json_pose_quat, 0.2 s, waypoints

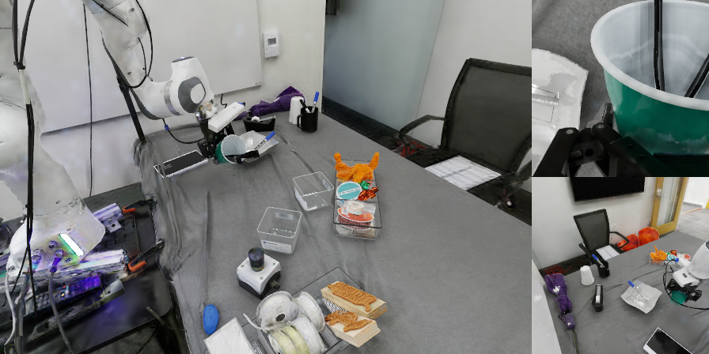R 476 142 101, 20 -3 -98, -88 -45 -16, 74. Camera 257 -727 611, 32 76 -57, 90 -44 -7
{"arm": {"position": [0.476, 0.142, 0.101], "rotation": [0.039, -0.847, 0.522, -0.094], "gripper": 0.074}}

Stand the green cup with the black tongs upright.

{"arm": {"position": [0.477, 0.116, 0.099], "rotation": [-0.001, -0.838, 0.525, -0.152], "gripper": 0.073}}
